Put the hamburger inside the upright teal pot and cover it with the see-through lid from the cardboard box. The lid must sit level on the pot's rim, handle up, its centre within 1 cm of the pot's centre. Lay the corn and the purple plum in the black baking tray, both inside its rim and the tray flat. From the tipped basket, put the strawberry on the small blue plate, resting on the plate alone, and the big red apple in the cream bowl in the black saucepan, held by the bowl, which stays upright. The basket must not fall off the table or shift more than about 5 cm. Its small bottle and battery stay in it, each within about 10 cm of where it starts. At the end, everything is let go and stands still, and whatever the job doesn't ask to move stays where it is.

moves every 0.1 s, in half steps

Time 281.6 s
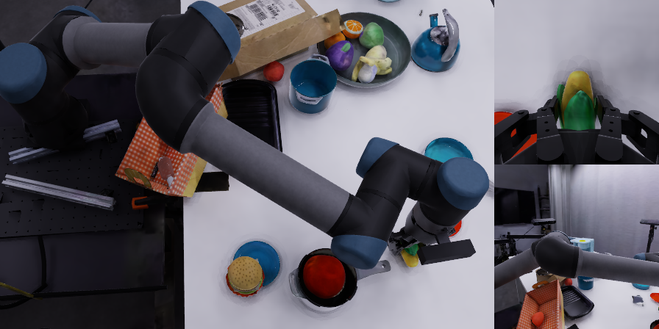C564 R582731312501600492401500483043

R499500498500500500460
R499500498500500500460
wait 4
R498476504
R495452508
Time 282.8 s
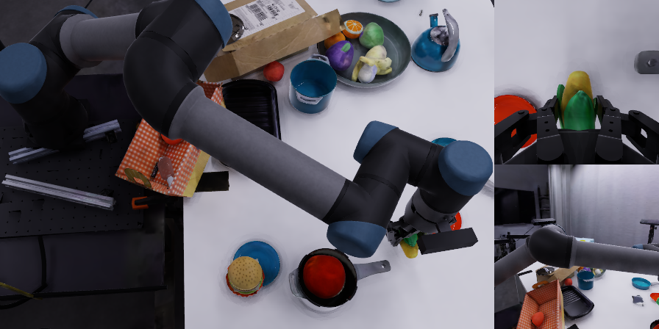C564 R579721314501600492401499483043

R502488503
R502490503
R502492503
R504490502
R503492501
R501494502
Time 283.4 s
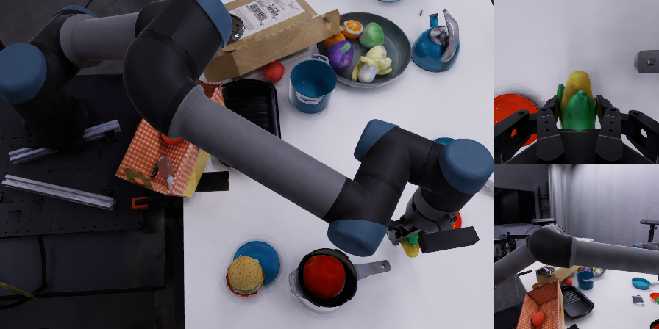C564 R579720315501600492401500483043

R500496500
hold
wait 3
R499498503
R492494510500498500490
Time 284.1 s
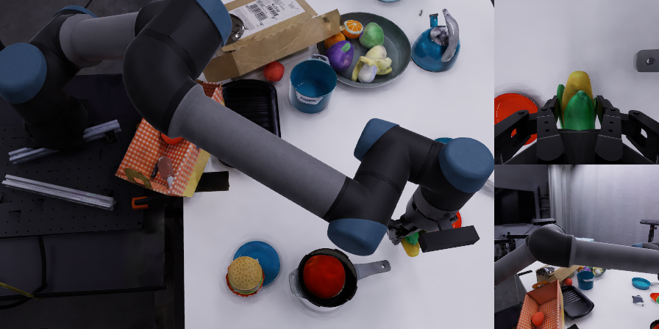C564 R579720315501600492401500483043

R483488522500496500490
R472482534500492500490
R463478547500490500490
R453476558500488500490
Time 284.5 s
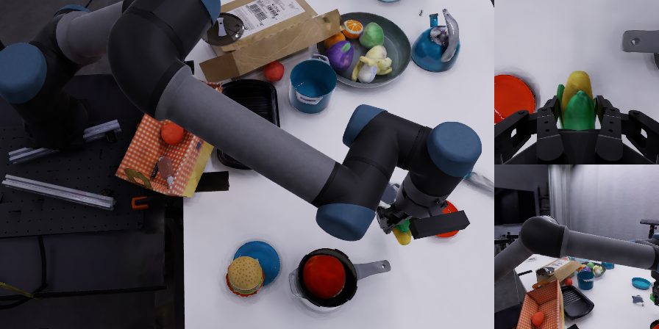C564 R574717320501600492402500479043

R442476569500486500490
R429476578500484500490
R414480585500482500490
R401482591502482499490
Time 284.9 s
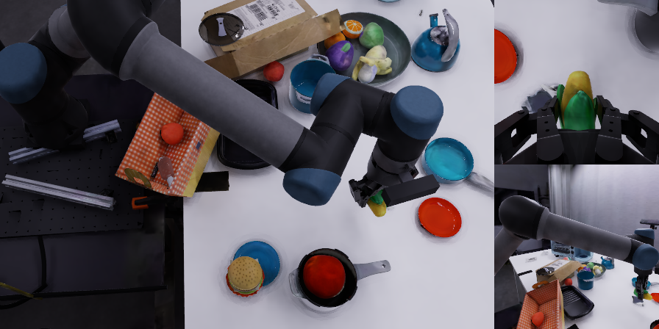C564 R562713333502600492405499470043

R393484596502482499490
R382490598500482500490
R374498600500482500490
R369502596500482500490
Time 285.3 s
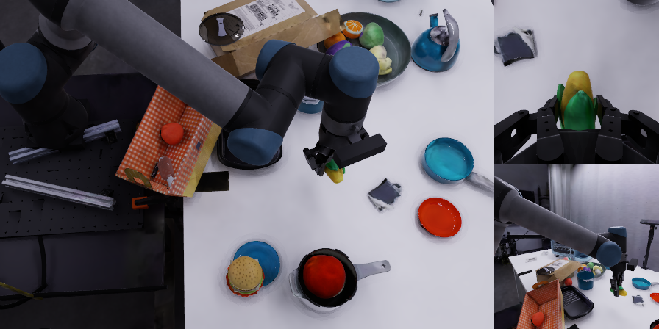C564 R538711353503600492409500458043

R368508595500482500490
R371512588500482500490
R374518581500484500490
R385520572500486500490
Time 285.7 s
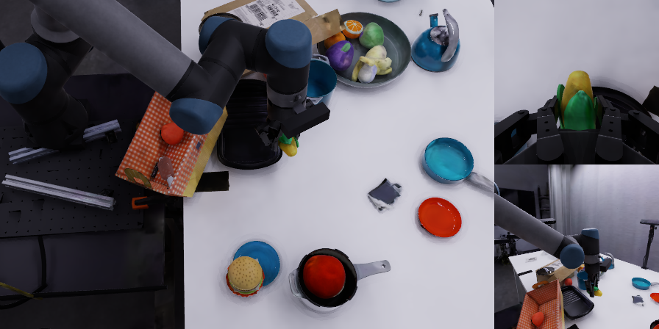C564 R514713368504600493414500449043

R397520562500488500490
R416520550500490500490
R436516538500494500490
R461510524
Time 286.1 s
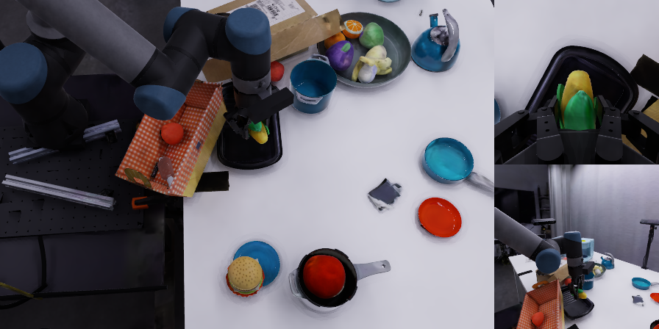C564 R500716377504600493417500445043

R481506512
R495504503
R498504501
R498504501
R498504501
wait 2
R500514500
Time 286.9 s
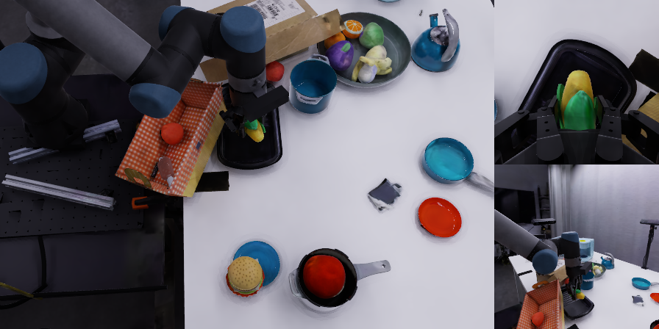C564 R498716378505600492417500445043

R502526499
R502528499
R502528499
R501530497
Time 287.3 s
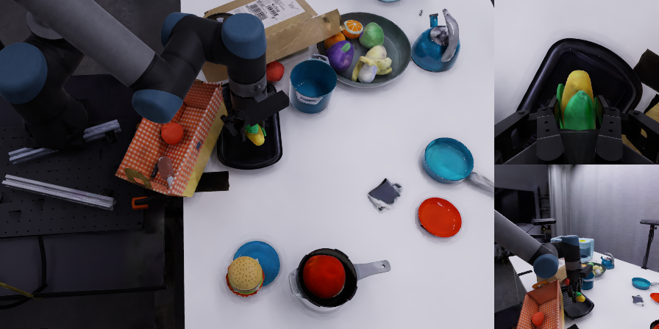C564 R499720378505600492417500445043

R501528497
R501528497
R502530499
R501530497
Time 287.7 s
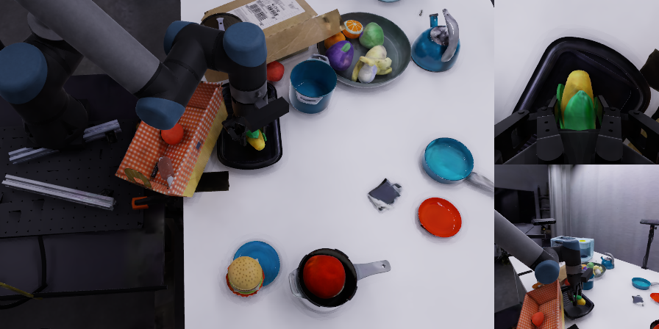C564 R499725377505600492417500444043

R499526498
R499522498
R499520498
R499518498
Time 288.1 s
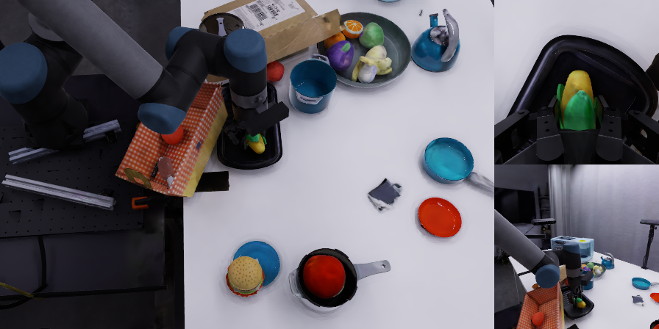C564 R499729377505600492417500444043

R499512498500498500519
R500508500500498500519
R500502500501500502519
R498502501501500502514
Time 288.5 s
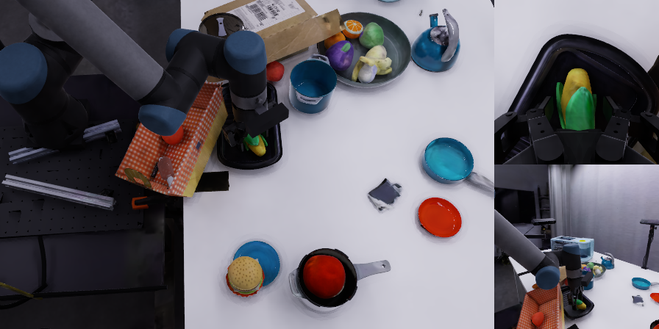C564 R499729377505600492417500444060

hold
hold
hold
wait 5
R501476502
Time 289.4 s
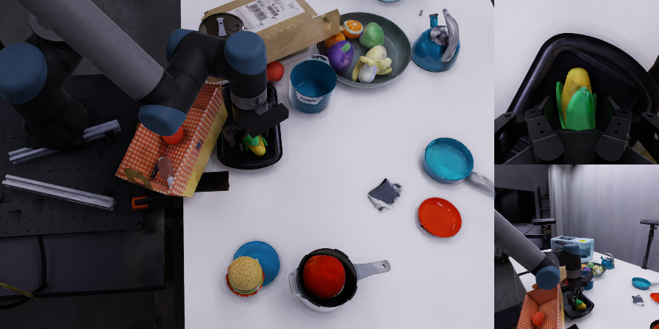C564 R499729377504600493417499444062

R500452504
R512426516500500500523
R521418527499500498523
R530422533499500498522
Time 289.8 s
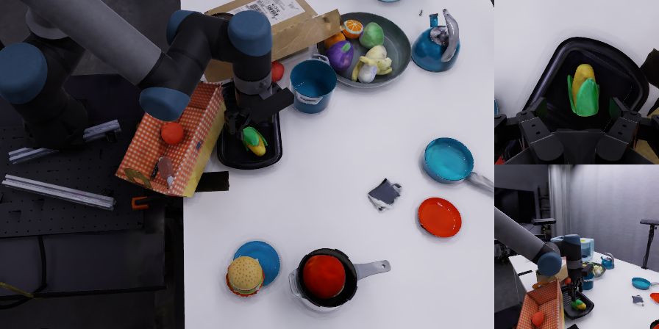C564 R501719379504600493417499444075

R526434531499500498510
R518462517
R507480507
R501494502
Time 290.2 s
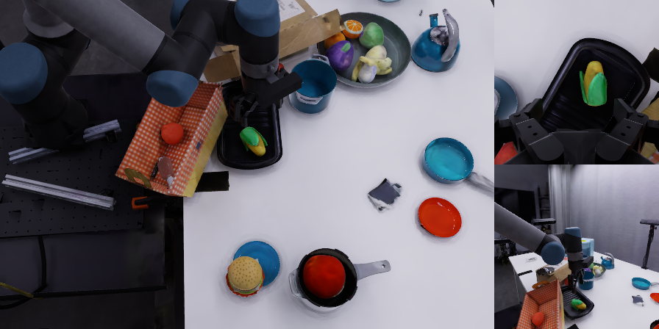C564 R504712383504600493417499444084

R501494502
R500496500
R502496499
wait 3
R507498503502502499500
R526494512503506501500
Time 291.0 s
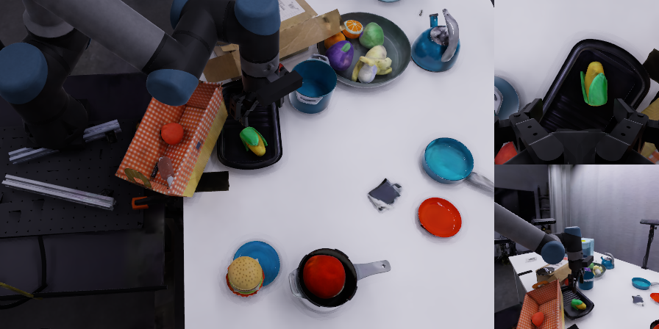C564 R505711383505600493417500444084

R555490527504512502500
R585490546505516504500
R606492563506522506500
R619494581507526507500
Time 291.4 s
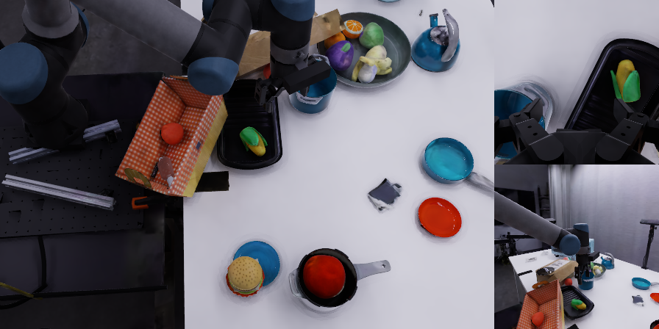C564 R518708390503600495412500452084

R624496597505528508500
R622502612504530510500
R613510623504530510500
R600516629502530511500
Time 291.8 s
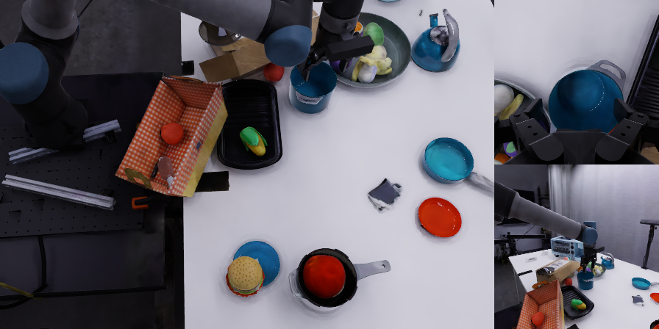C564 R543708412496600498404496471084

R585518628502528511500
R569520622499526510500
R553522606500522507500
R535522582500516507500
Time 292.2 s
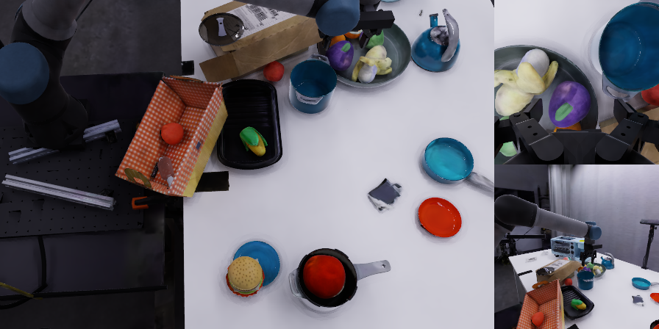C564 R555710433491600499401491486084

R519518552500510504500
R506512525
R500508507
R501508502
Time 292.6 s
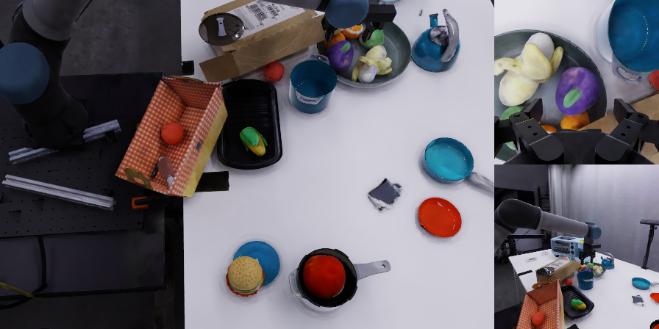C564 R557711438490600499401490489084

R500508500
R500508500
R500506500
R500506500
hold
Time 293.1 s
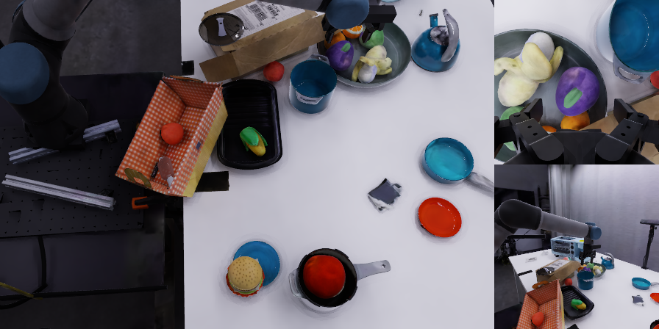C564 R557711438490599499401490489084

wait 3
R498512501
R498524501
R497524499
R497526499
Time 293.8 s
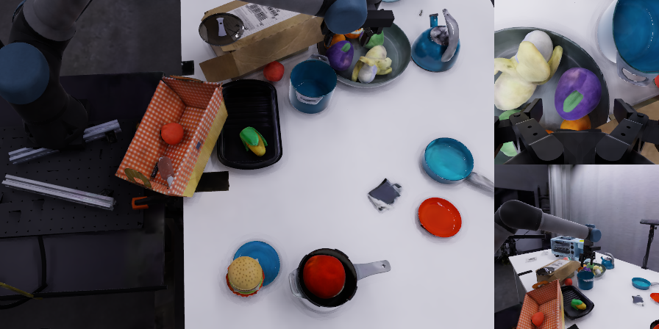C564 R557715438490599499401490490084

R496528500
R498524501
R497524499
R497528499
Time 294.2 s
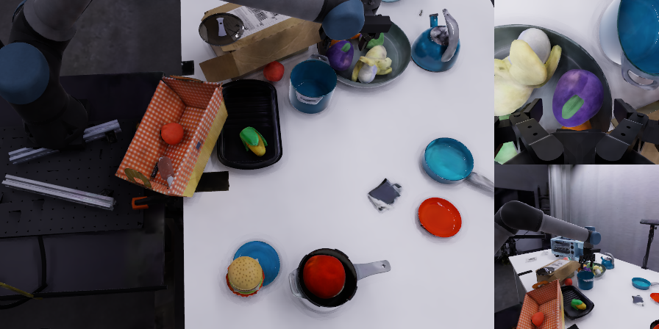C564 R556719438490599499401490490084

R496534500
R496534500
R496524500
R498516501
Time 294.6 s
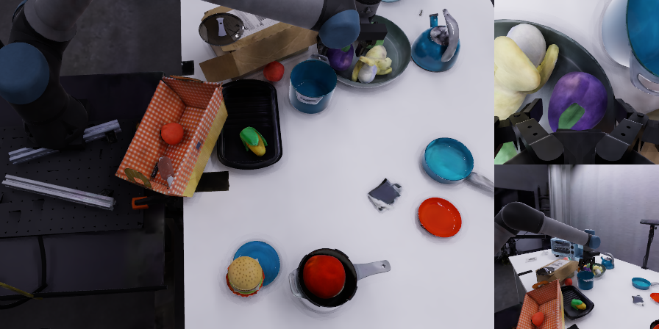C564 R556724438490599499401490490084

R498508501
R498506501
R498504501500500500460
R500502500500500500460
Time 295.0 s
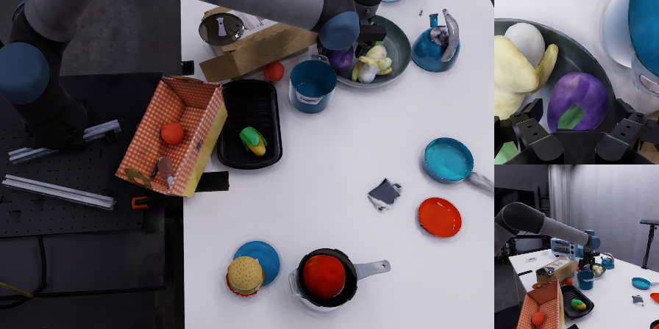C564 R556725438490599499401490490076

R500500500500500500460
R498500501500500500460
R498500501500500500460
R500500500500500500460
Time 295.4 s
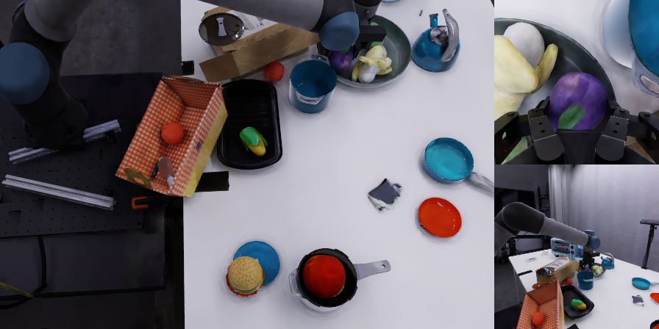C564 R555725438490599499401490490058

R500498500500500500460
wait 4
R503472501
R504446500
R493414493
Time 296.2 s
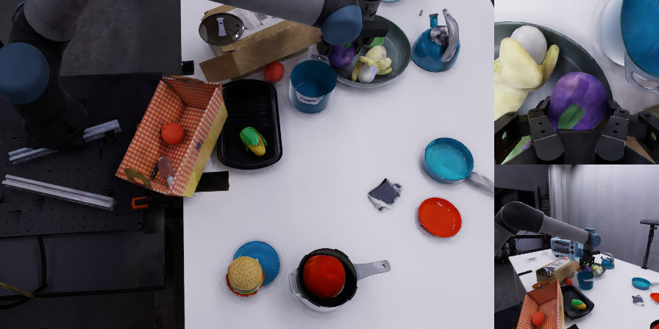C564 R556722438489599499401489490058

R482400486
R470390479
R466394476
R462396474
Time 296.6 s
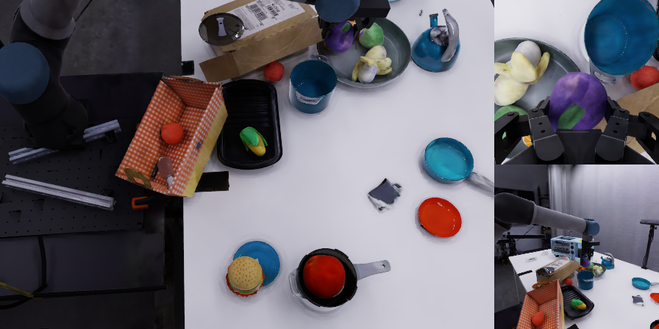C564 R550702434489599499401489490058

R461396472
R465408475
R470418479
R483452487
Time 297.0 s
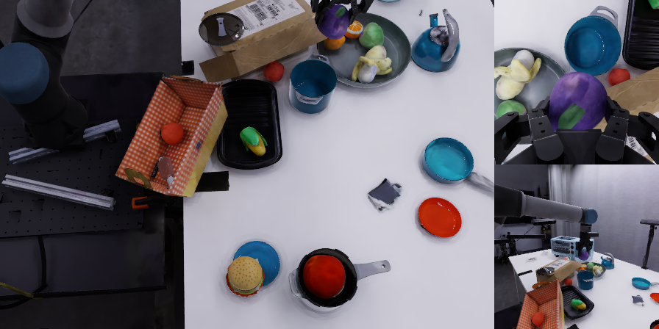C564 R544687431489599499401489490058

R493476493
R501494497
R502494496
R501494497
R501496497
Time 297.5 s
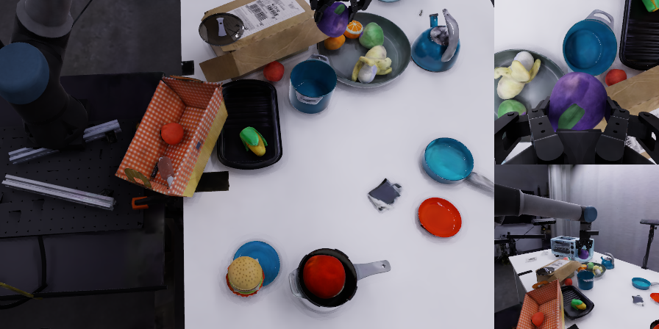C564 R544685430489599499401489490058

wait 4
R497502495
R482512478500496500490
R461524456500492500490
R436538436500488500490
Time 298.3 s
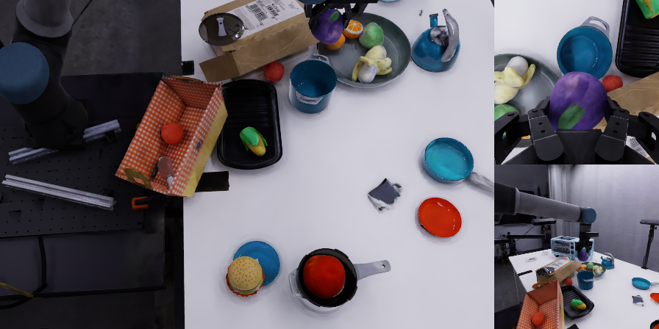C564 R539688425490599499401490487058

R415548426500486500490
R396558421500484500490
R383562422500484500490
R377564428500484500490
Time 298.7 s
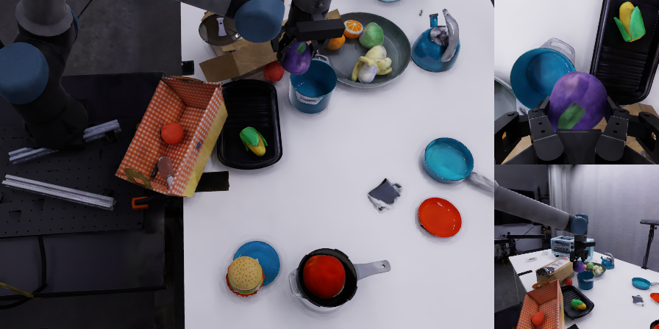C564 R523697413490599498403490478058

R379562439500486500490
R389556451500488500490
R410546466500490500490
R441530481500494500490
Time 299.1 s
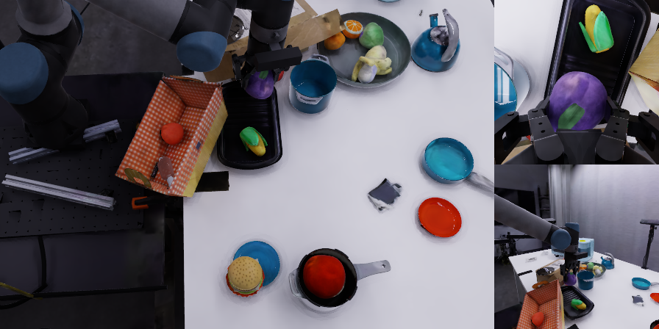C564 R501708403490599497405490470058

R474514493
R492504498
hold
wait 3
R499514498
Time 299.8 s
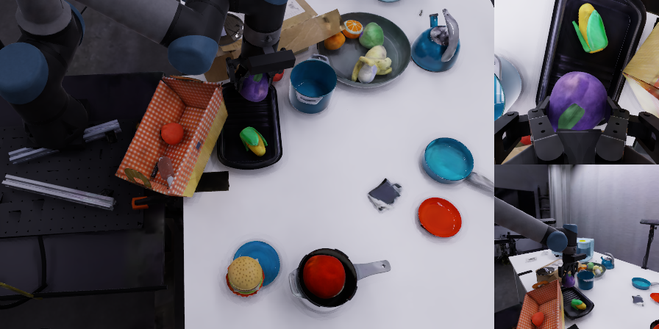C564 R499709402490599497405490469058

R497526499
R496534498
R496536498
R496536498
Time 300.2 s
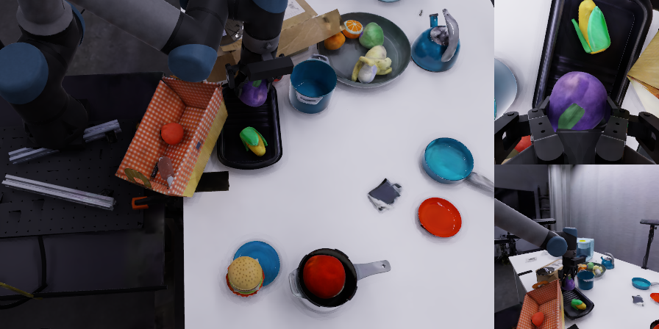C564 R499714402491600497405490469058

R496536498
R496536498
R496538498
R496538500
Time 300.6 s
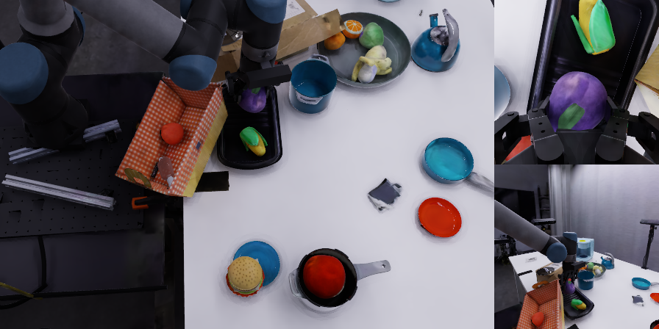C564 R498719401491600497405490469058

R496534500
R497528499
R497522499
R497518499
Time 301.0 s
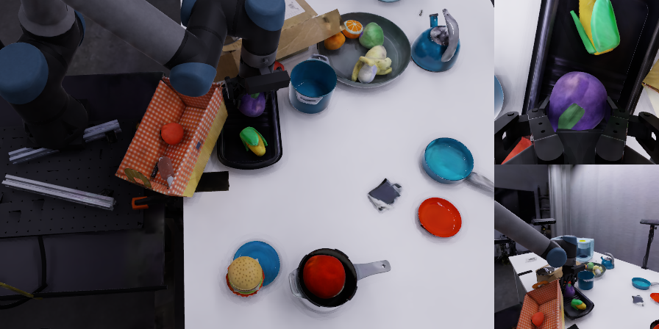C564 R498724401491600497405490469058

R497512499501500502527
R498508501501500502527
R498506501501500502527
R500504500500500500522
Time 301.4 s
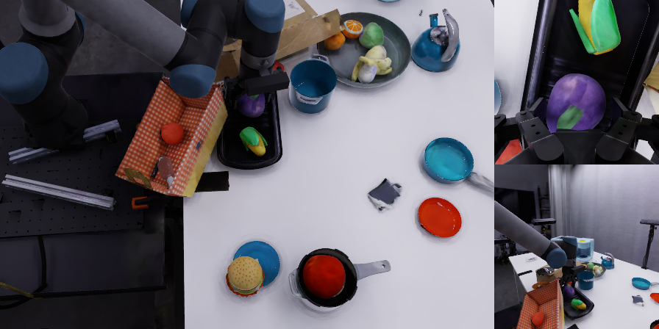C564 R498725401490599497405490469080

R500504500500500500509
R500504500
R499504503
R498502501
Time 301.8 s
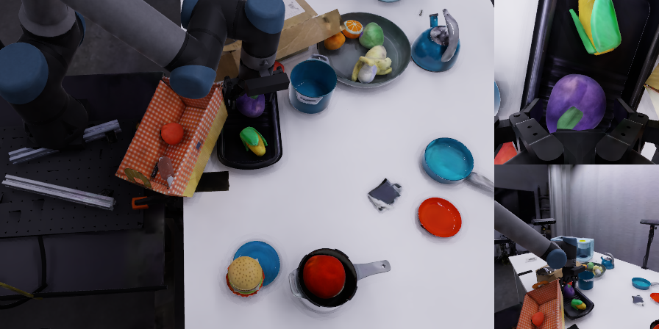C564 R498725401490599497405490469085

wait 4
R503476501
R506454501
R507424503
R507412503
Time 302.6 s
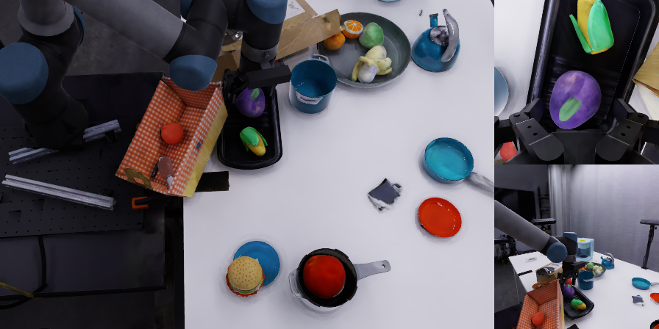C564 R498717401490599497405489469085

R504414502
R503426501
R503456501
R503478501
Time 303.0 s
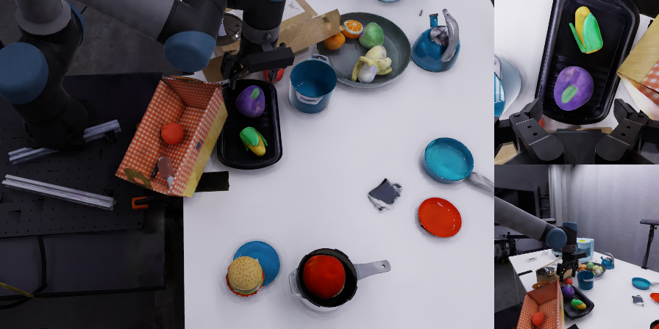C564 R498706401490599497405489469085

R503494501
R503494501
R501494502
R500496500
hold
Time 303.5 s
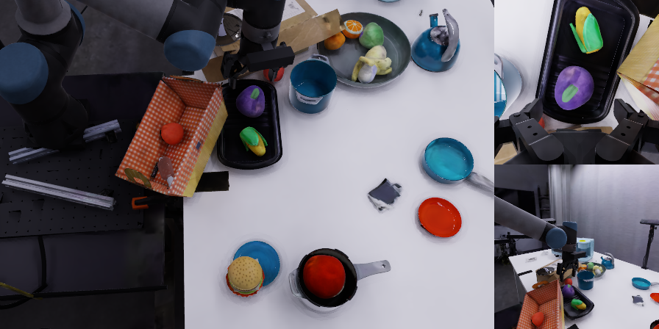C564 R499706402490599497405490469085

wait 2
R506500487
R518500453502498499500
R535504402
R546508348505494497500
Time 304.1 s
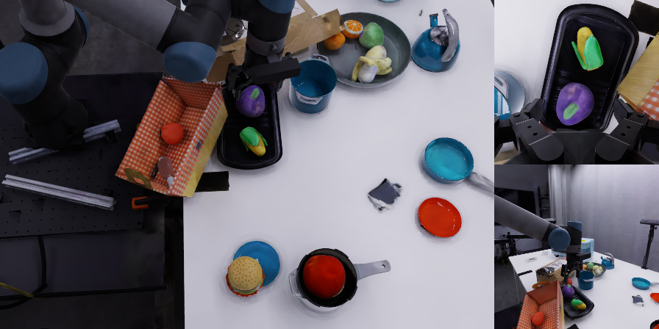C564 R502706390491600498406491468085

R548512302504494495500
R536516265506492494500
R519518240503494493500
R493522230503492493500
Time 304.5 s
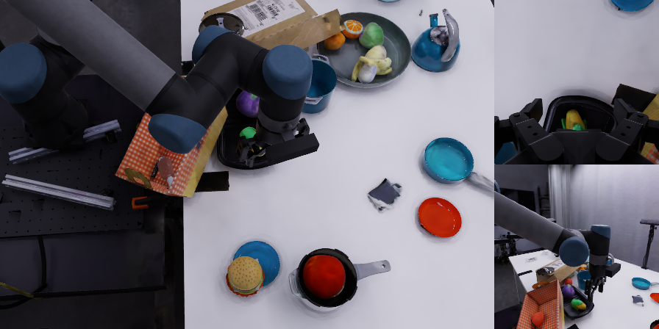C564 R508708348495600500407496464085

R471522235500492493500
R453522256501492494500
R444520290500494496500
R446518338500496496500
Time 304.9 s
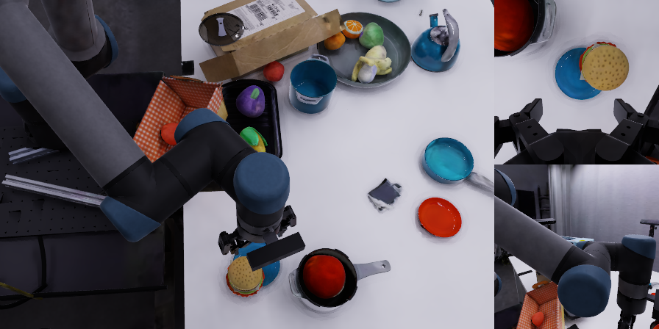C564 R501710309498600501408499460085

R460514398
R483510454
R496506486
R501506497
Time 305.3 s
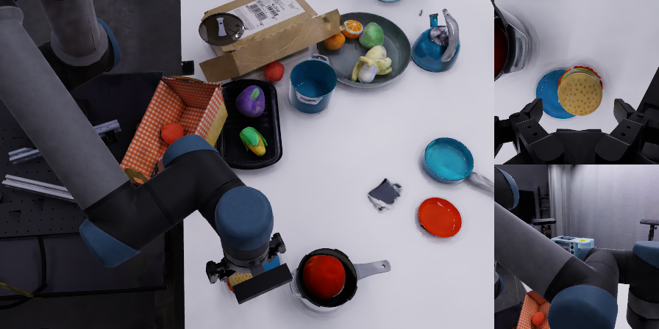C564 R496712296500600500409500459085

R499504498
R499504498
R499504498
R500504500
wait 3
R499512498
R496522498
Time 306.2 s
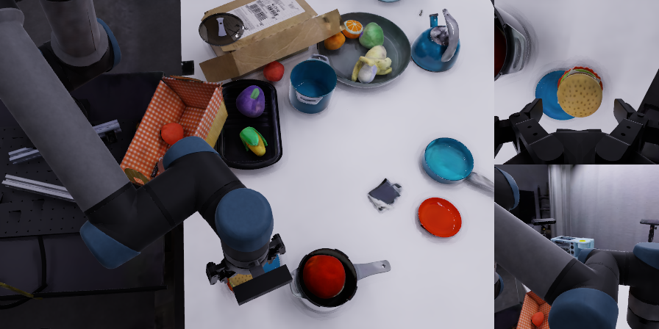C564 R496713296500600500409500459085

R496530498
R496530500
R498530501
R497530502
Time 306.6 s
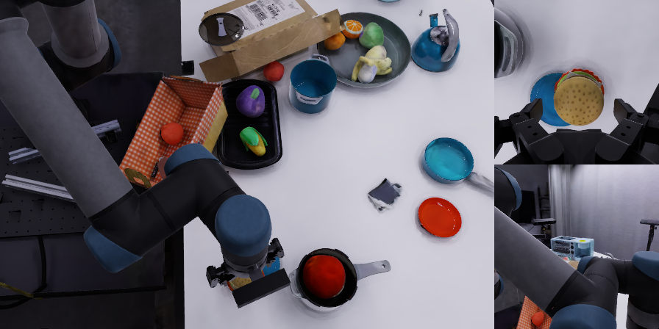C564 R496718296500600500409500459085

R498524501500500500492
R497516502500500500492
R498510501500500500492
R497506502
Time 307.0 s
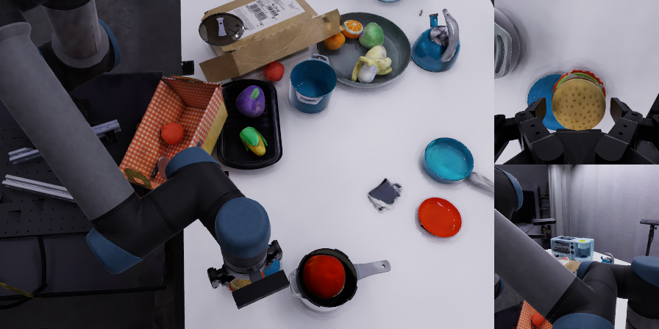C564 R496720296500600500409500459076

R498504501501500502460
R498502504501500502460
R499500503501500502460
R499498503500500500460
